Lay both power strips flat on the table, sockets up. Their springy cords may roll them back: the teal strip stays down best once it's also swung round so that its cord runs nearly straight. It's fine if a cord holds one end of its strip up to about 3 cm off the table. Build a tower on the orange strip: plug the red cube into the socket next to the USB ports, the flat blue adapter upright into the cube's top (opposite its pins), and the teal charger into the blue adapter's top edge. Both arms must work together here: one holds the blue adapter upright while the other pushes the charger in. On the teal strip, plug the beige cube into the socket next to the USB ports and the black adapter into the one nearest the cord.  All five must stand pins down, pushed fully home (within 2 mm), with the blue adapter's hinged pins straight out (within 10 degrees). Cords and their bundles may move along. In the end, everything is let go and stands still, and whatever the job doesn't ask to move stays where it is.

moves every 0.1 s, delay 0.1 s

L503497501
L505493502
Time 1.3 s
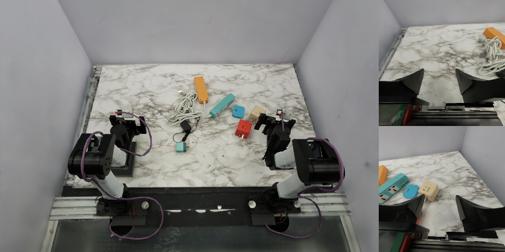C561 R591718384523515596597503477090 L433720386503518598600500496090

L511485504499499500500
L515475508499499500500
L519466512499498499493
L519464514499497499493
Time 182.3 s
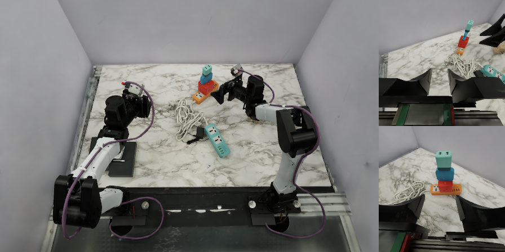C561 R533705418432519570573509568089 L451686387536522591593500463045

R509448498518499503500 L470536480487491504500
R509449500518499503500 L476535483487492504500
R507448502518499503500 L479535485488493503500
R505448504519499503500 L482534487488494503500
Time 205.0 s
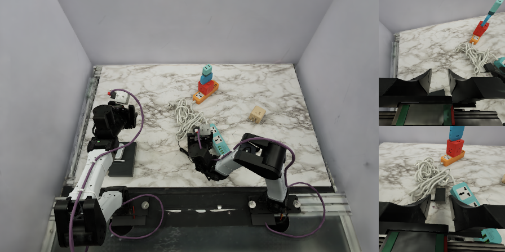C561 R508725369495518598600500505054 L437694378522535591597500477045

hold
R499502500
R500502500
R500502500
R499506502500500499494
R499509504500501499494
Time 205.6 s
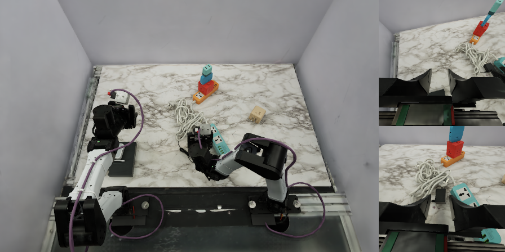C561 R508724369495517598600501505053 L437694378522535591597500477045

R498515508500501499495
R498521511499502499500
R497520511
R496515514
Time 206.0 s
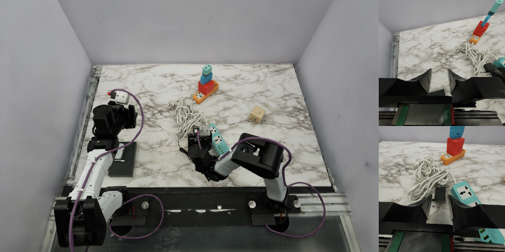C561 R509729369496519598600498504048 L437694378522535591597500477045

R495510515501502503500
R495510515501502503500
R495512514
R495510512
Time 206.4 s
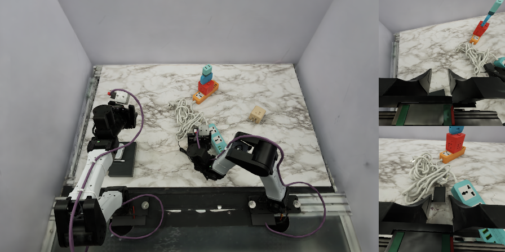C561 R509732372498519598600498503048 L437694378522535591597500477045

R495509512
R496509512
R496509512501501502500
R496508511
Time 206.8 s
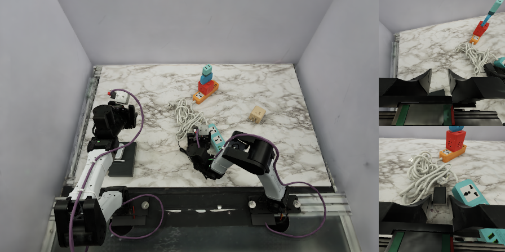C561 R508734373498518598600499502048 L437694378522535591597500477045

R496505509
R496504508501501501460
R497504507500501500460
R497505507500501500464
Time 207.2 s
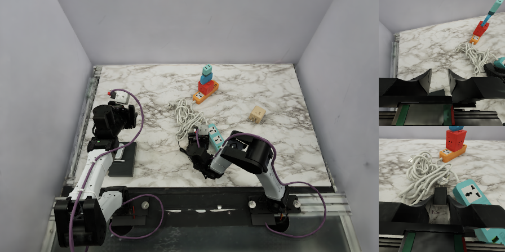C561 R508734374498518598600500502037 L437694378522535591597500477045

R498505507500501500464
R499505506500501500464
R500505503
R501505501
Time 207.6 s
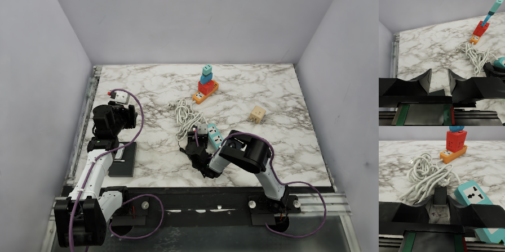C561 R507734375499517599600501501037 L437694378522535591597500477045

R502504500
R502504500
R502504500
R502504500
R502504500
R502504500
R502504500
R502504499
R502504499
R502504499
R502504499
R502502495
R502500490
R502492483
R502483476
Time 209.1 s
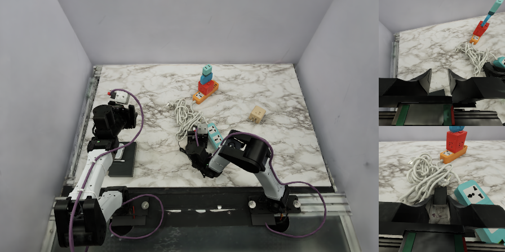C561 R507734376499517599600502501037 L437694378522535591597500477045

R503471476
R504460479499501500490
R502454487499503505490
R501450492499505510490
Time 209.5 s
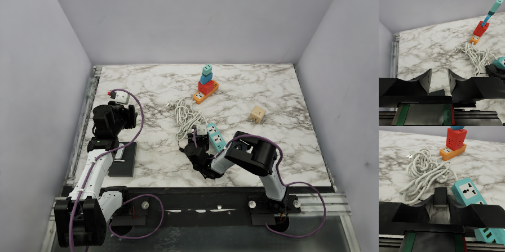C561 R508730371499523597600493503037 L437694378522535591597500477045

R500454494499506512490
R499458496498506513490
R499460497498507514490
R500461498497507515490
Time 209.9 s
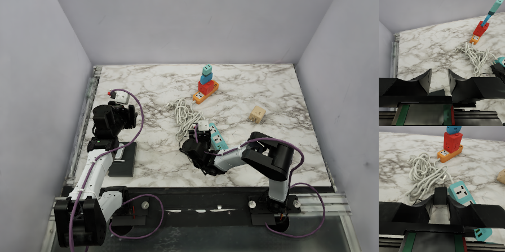C561 R510724369502529596600495499037 L437694378522535591597500477045

R501461500497508516490
R500461501496508517490
R500461501496508518490
R500461500495508518490
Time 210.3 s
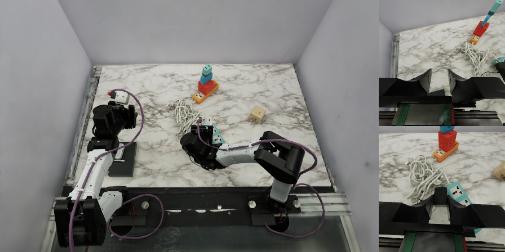C561 R512720370507537593600501493037 L437694378522535591597500477045

R501460499494508518490
R502460499494509519490
R503460499493510520490
R505461499492511520490
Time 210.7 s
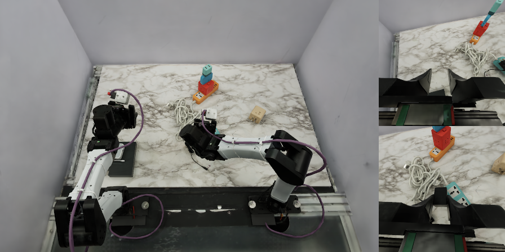C561 R514715370510547587598508484037 L437694378522535591597500477045

R506462499489512521490
R506462499488512522490
R507463498487513523490
R508464497486513523490
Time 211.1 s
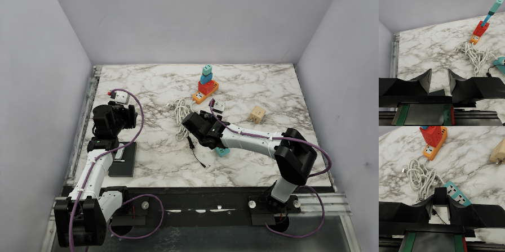C561 R518711372514562577594516470037 L437694378522535591597500477045

R507466496485514523490
R506467496485514523490
R505469496485514523490
R505472495485513522490
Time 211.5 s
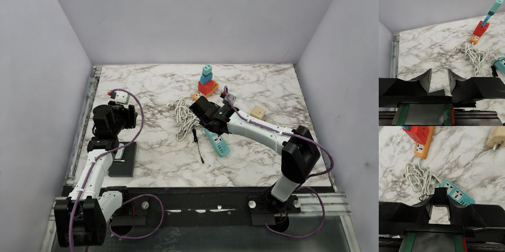C561 R522706372513578561585523453037 L437694378522535591597500477045

R504476495485513522490
R503478496485513521490
R502482497484512521490
R501484498484512520490
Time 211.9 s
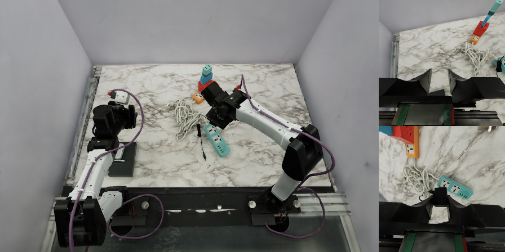C561 R527703372507590544574525437037 L437694378522535591597500477045

R501488498484512520490
R500490497484512520490
R499493498484512520490
R498496499485512520490
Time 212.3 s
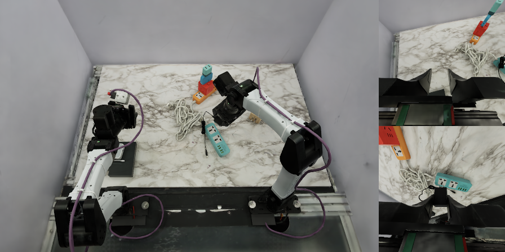C561 R532704372498597524561520423037 L437694378522535591597500477045

R497501500485512519490
R496504500486511519490
R493501500491508515490
R490503500495505511490
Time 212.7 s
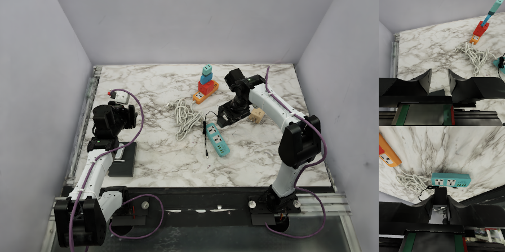C561 R535708373486599508548514413037 L437694378522535591597500477045

R488503499498502508490
R488506498500501506490
R490507500501501505490
R491506503502502504490
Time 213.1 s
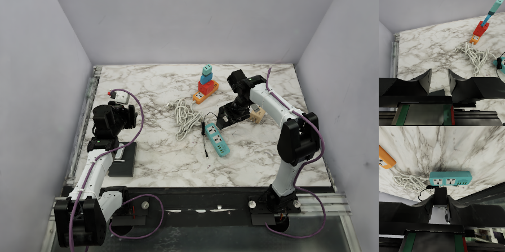C561 R534711371482598502546510412037 L437694378522535591597500477045

R491503506504502504490
R490503507505501504490
R490504506505501503490
R491501506505501503490
